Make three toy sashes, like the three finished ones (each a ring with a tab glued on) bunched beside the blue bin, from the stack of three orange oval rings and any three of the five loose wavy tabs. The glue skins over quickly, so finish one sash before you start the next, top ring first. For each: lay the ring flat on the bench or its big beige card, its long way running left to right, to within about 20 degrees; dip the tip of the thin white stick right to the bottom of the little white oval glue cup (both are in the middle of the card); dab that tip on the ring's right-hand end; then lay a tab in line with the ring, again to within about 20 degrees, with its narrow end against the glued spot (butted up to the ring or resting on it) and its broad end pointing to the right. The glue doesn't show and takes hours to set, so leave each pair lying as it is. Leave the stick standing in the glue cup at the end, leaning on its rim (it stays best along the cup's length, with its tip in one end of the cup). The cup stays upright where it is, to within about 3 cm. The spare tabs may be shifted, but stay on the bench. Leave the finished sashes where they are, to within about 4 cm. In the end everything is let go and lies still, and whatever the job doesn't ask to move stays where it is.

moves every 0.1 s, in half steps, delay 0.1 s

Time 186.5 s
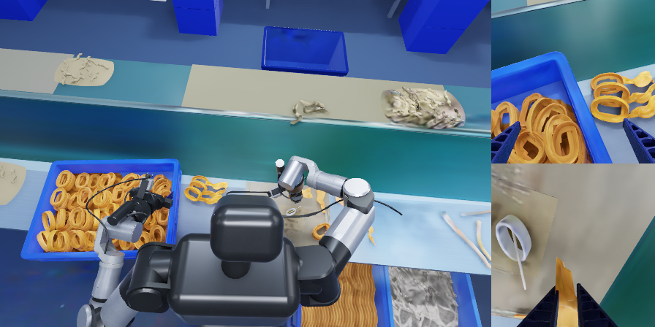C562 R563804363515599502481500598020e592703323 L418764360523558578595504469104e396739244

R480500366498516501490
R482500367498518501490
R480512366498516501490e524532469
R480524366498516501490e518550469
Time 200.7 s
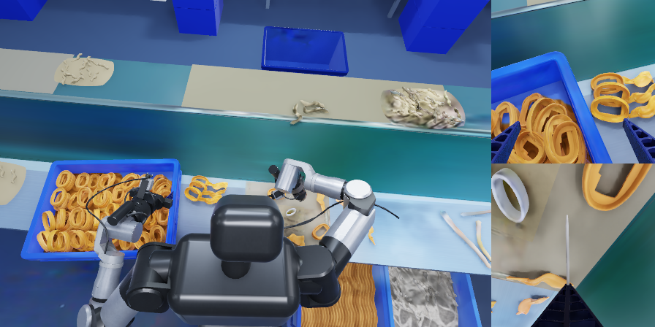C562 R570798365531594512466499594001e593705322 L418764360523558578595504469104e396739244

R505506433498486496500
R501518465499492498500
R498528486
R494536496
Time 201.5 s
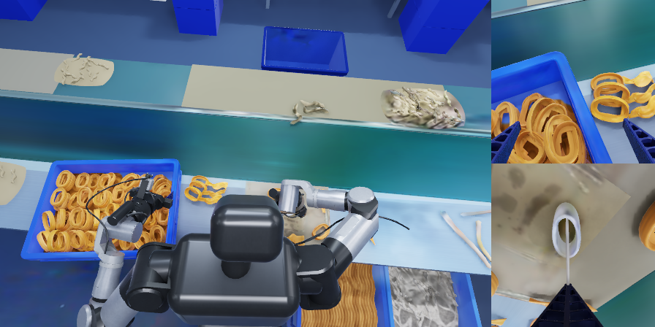C562 R569808353530595513459500591001e596709318 L418764360523558578595504469104e396739244

R500504500500500500520
R503500501500500500513
hold
hold
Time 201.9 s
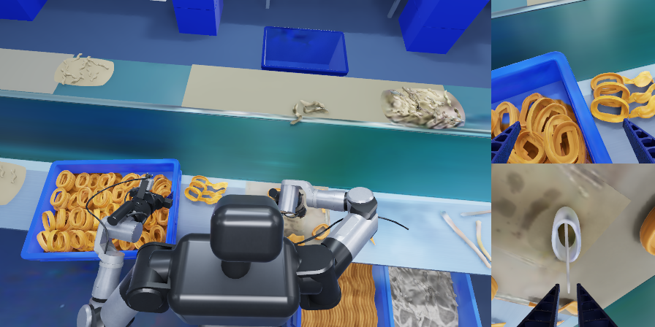C562 R569809353529595513459500591020e596709318 L418764360523558578595504469104e396739244

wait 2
R500484500
R500468500
R513472499503514501500
R528484495503530503500
R550494484503550503523
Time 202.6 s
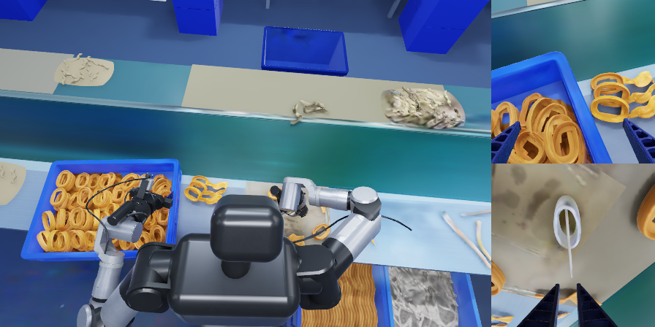C562 R571804352529595511466499594020e598707317 L418764360523558578595504469104e396739244

R564498483503564503523
R568500481504568505512
R567498484506568504500
R566500482504568505500
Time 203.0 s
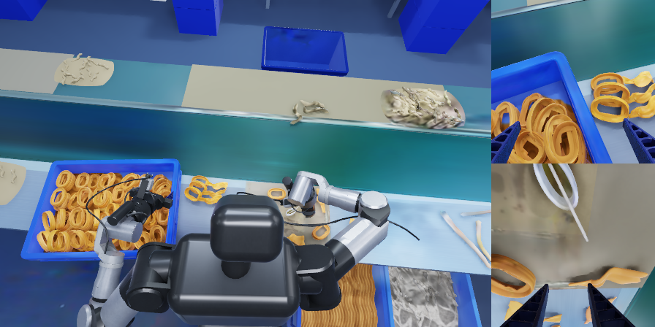C562 R583804348529596500512496599042e603705312 L418764360523558578595504469104e396739244

R566500482504566505500
R569500483506568504500e525500466
R566500482504568505500e522502465
R568500481504568505500
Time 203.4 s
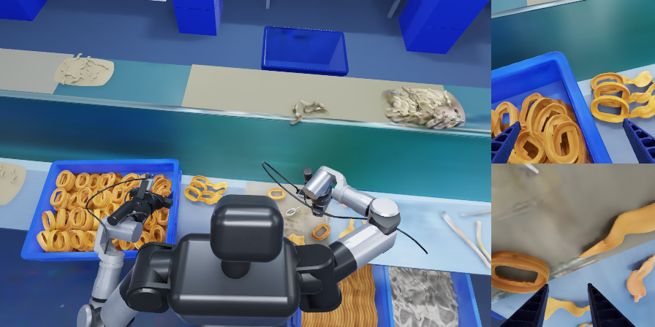C562 R596804344522597490558495581042e608703306 L418764360523558578595504469104e396739244

R569500483506568504500
R568500481504568505500
R568500481504568505500
R569500483505568502500
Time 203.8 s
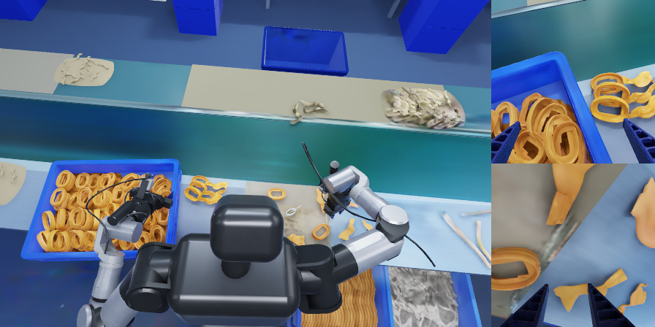C562 R610804340511598484590496543042e612702300 L418764360523558578595504469104e396739244

R569500483503568503500
R569500483504568505500
R572498481505570502500
R560514484503556501500
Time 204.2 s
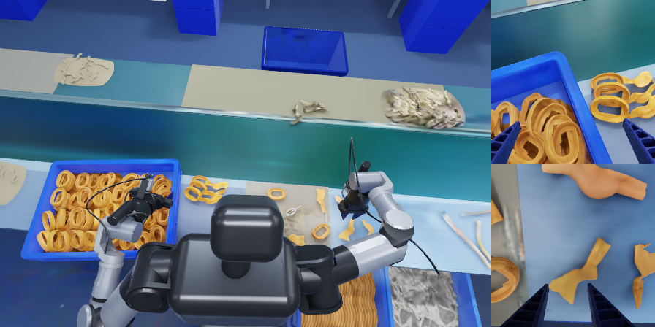C562 R623804337500599484600499494042e614702296 L418764360523558578595504469104e396739244

R545530488503542501500
R519522494503522501500
R510506498500508500500
hold
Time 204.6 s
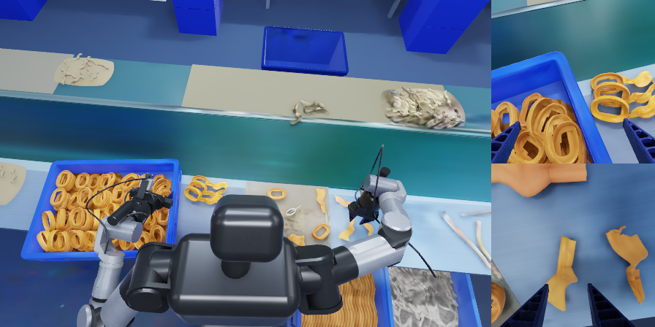C562 R631808334496599486595500469042e613705296 L418764360523558578595504469104e396739244

hold
hold
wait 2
R494536500501516502500
R492574501501534502500
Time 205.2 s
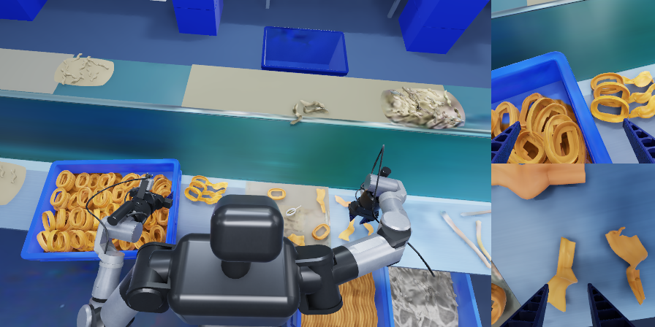C562 R630809335495599487594501467042e613706297 L418764360523558578595504469104e396739244

R498560496499526498500
R507528495499508498500
R506510498500500500466
R502504499500502500466
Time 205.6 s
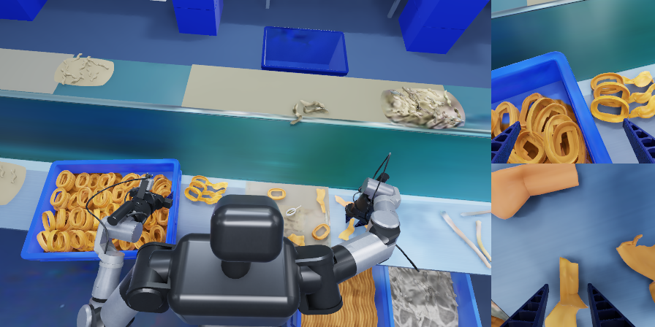C562 R630818335493599488589501455035e609713300 L418764360523558578595504469104e396739244

R503500501499500498479
R501500502499500498489
R502500499500500500489
R501500497500500500489
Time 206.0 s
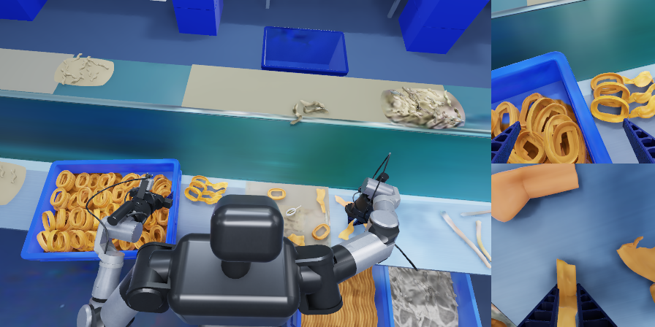C562 R630818335493599488589501455019e609714300 L418764360523558578595504469104e396739244

hold
hold
hold
hold
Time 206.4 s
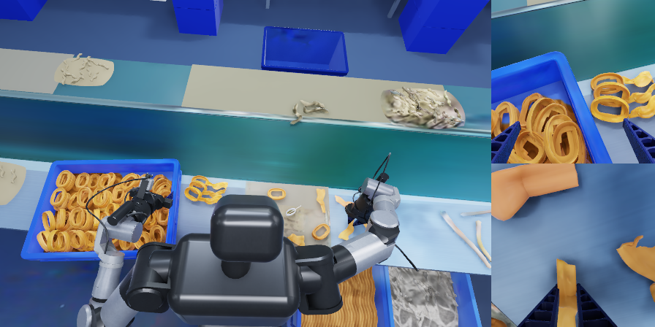C562 R630818335493599487589501455019e609713299 L418764360523558578595504469104e396739244

R502468499
R502436499
R481426512500484500490
R459432521501466502490
R435460537501446502490
